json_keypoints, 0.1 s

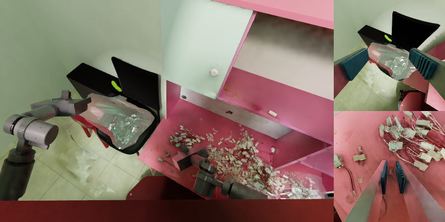R 323 -82 26, 45 23 -86, 44 -90 0, 15. L 468 373 291, 74 0 -67, 1 -100 1, 74. Base. Camera 60 -1 846, 54 -1 -84, -1 -100 0
{"right": {"points": [268.8, -108.5, 129.2, 315.6, -65.7, 25.8, 331.0, -97.3, 25.6]}, "left": {"points": [378.7, 372.6, 371.4, 468.3, 325.7, 291.6, 467.4, 419.7, 290.6]}, "base": [0.0, 0.0, 0.000]}

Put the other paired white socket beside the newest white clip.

{"right": {"points": [273.1, -121.6, 154.1, 317.6, -73.9, 50.8, 337.4, -114.3, 50.5]}, "left": {"points": [378.6, 372.6, 371.2, 468.3, 325.8, 291.4, 467.3, 419.8, 290.5]}}
